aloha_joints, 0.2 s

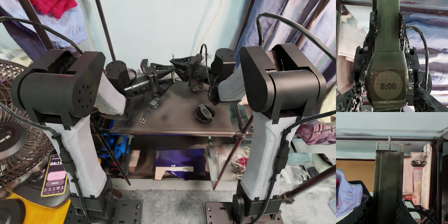R joints 7 115 54 62 -54 92, 455 6 185, 49 87 0, -1 0 -100, 21. L joints -5 108 39 72 58 -94, 392 11 186, 45 -89 4, 1 5 100, 51. Camera -88 7 573, 63 2 -77, 3 -100 -1
[-0.089, 1.880, 0.677, 1.261, 1.006, -1.642, 0.54, 0.128, 1.999, 0.939, 1.081, -0.939, 1.606, 0.23]

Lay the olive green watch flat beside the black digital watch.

[-0.089, 1.905, 0.707, 1.262, 0.970, -1.656, 0.47, 0.128, 1.999, 0.939, 1.081, -0.939, 1.606, 0.19]
